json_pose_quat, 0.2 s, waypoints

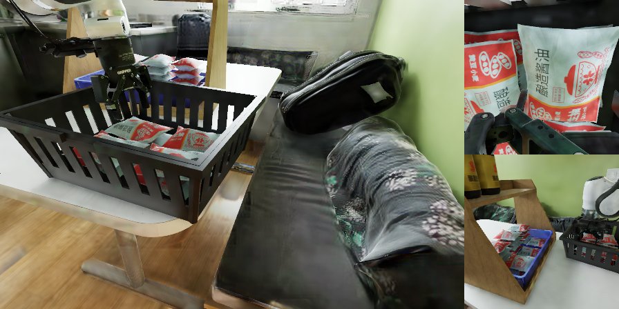R 521 16 96, 3 -15 -99, 97 26 -1, 87. Camera 248 -528 323, 67 54 -51, 65 -76 4
{"arm": {"position": [0.521, 0.016, 0.096], "rotation": [0.059, 0.607, 0.791, -0.049], "gripper": 0.087}}

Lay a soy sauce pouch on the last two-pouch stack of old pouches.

{"arm": {"position": [0.521, 0.014, 0.080], "rotation": [0.067, 0.607, 0.790, -0.050], "gripper": 0.088}}
